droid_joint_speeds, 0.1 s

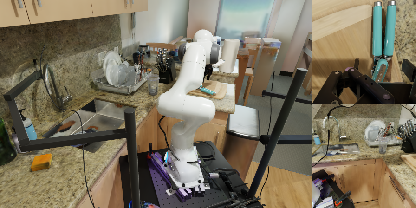R joints -33 44 -4 -67 4 111 -69, 613 -436 273, 0 1 -100, -51 86 1, 79. Camera -659 302 845, 85 -22 -49, -25 -97 1

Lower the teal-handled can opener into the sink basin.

[0.01, 0.03, 0.00, 0.05, 0.00, -0.03, 0.01, 0.10]
